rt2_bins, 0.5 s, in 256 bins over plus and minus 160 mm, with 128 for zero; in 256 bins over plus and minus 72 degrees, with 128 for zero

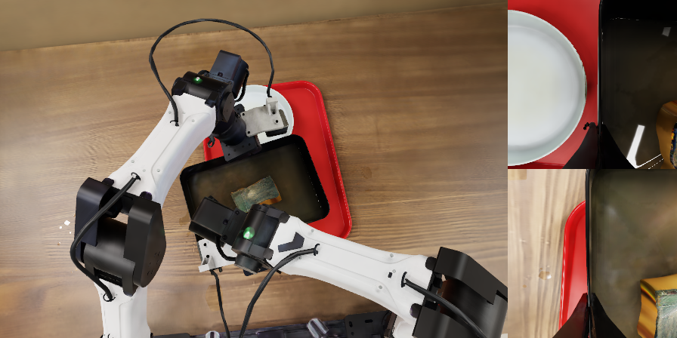R 187 12 101, 18 1 -98, 96 21 18, 3. L 374 -7 110, -4 -38 -92, -97 -21 12, 3. Camera 66 12 861, 33 -2 -94, -10 -99 -1

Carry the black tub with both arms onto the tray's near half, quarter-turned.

0 129 103 118 128 128 120 255 127 89 118 128 129 118 255
